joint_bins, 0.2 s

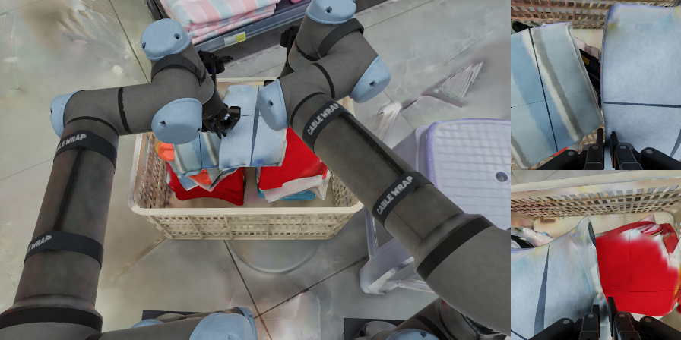R joints -57 -102 -94 -68 101 31, 544 -3 419, -2 21 -98, 4 -98 -21, 13. L joints -80 -87 -109 -76 78 9, 471 140 420, 1 -21 -98, 2 -98 21, 9. Camera 56 42 1164, 40 2 -92, 3 -100 -1

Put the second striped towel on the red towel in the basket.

124 129 127 127 129 124 1 123 127 128 130 128 122 0
